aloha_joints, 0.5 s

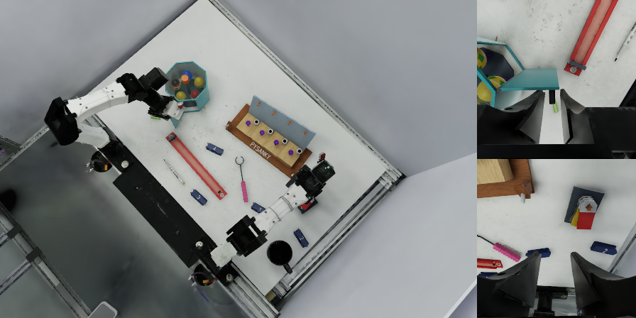R joints -6 116 107 -71 -2 -6, 397 -340 135, 18 3 -98, 3 -100 -3, 43. L joints -7 78 57 -52 31 57, 255 212 123, 17 -53 -83, -94 -34 2, 25. Camera 116 -321 1487, 15 16 -98, 72 -70 0
[-0.130, 1.358, 0.991, -0.915, 0.540, 0.995, 0.28, -0.099, 2.030, 1.860, -1.231, -0.043, -0.113, 0.48]

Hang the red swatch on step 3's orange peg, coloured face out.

[-0.097, 1.343, 1.034, -0.997, 0.549, 1.032, 0.29, -0.177, 2.314, 2.206, -1.451, -0.006, -0.191, 0.47]
